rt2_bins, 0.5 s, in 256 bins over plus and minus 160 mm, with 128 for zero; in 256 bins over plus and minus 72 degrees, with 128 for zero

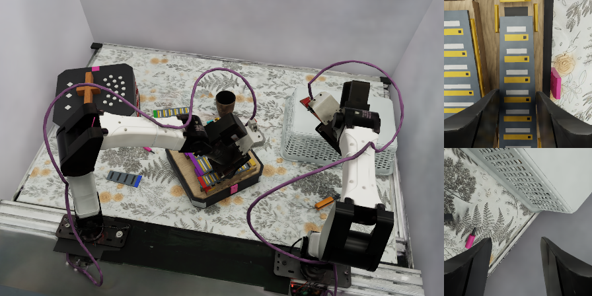R 295 -357 200, 56 -10 -82, 62 -61 50, 43. L 213 -47 97, 33 -41 -85, -80 -61 -1, 31. Camera -328 -114 988, 56 9 -82, 17 -98 1

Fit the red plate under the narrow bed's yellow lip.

0 128 128 128 128 128 128 133 127 127 128 128 128 128 255
